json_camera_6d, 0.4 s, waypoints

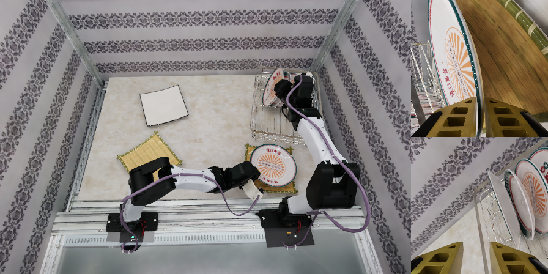R 310 -201 909, -1 -57 82, 73 56 40, 23. L 205 151 932, 70 -3 72, -53 66 54, 4. Camera 952, -1 -49 -87
{"right": {"position": [0.310, -0.201, 0.909], "rotation": [0.682, -0.602, -0.415, 0.731, 0.556, 0.396], "gripper": 0.023}, "left": {"position": [0.205, 0.151, 0.932], "rotation": [0.483, 0.755, -0.444, -0.528, 0.656, 0.539], "gripper": 0.004}}

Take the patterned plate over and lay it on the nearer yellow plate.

{"right": {"position": [0.310, -0.201, 0.909], "rotation": [0.684, -0.607, -0.404, 0.729, 0.557, 0.398], "gripper": 0.022}, "left": {"position": [0.199, 0.163, 0.948], "rotation": [0.487, 0.755, -0.439, -0.534, 0.655, 0.534], "gripper": 0.000}}
